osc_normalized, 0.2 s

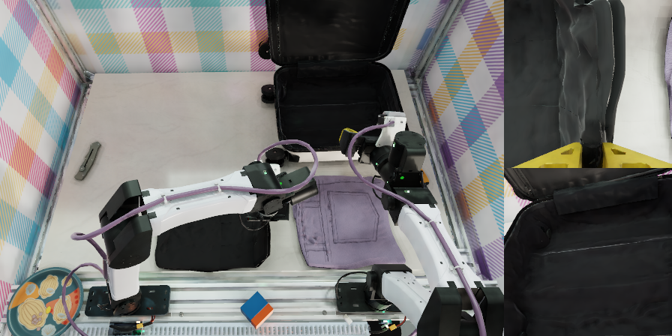R 351 -286 218, 92 13 -36, 7 -98 -19, 93. L 191 -34 133, 32 0 -95, -4 -100 -1, 9. Camera -158 -3 953, 49 0 -87, -1 -100 -1

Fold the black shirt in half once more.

[0.000, 0.000, 0.000, 0.000, 0.000, 0.000, -1.00, 0.007, 0.137, 0.140, -0.011, -0.008, 0.019, 1.00]
